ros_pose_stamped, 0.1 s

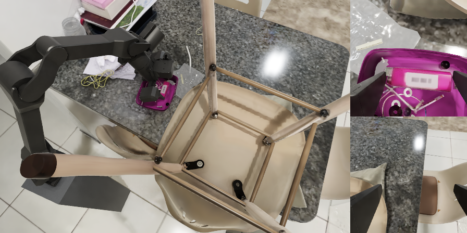R 348 -391 277, 76 2 -65, 2 -100 0, 86. L 404 182 54, 15 -43 -89, -98 -20 -7, 77. Camera 21 -10 648, 43 17 -89, 36 -93 0
right_pose: {position: {x: 0.3476, y: -0.3909, z: 0.2771}, orientation: {x: -0.909, y: -0.012, z: -0.417, w: 0.004}}
right_gripper: {position: 0.0860}
left_pose: {position: {x: 0.4038, y: 0.1816, z: 0.0536}, orientation: {x: 0.750, y: -0.620, z: 0.200, w: 0.118}}
left_gripper: {position: 0.0775}

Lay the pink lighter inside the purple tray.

right_pose: {position: {x: 0.3476, y: -0.3909, z: 0.2771}, orientation: {x: -0.908, y: -0.011, z: -0.418, w: 0.004}}
left_pose: {position: {x: 0.4039, y: 0.1819, z: 0.0505}, orientation: {x: 0.750, y: -0.618, z: 0.200, w: 0.119}}
left_gripper: {position: 0.0704}
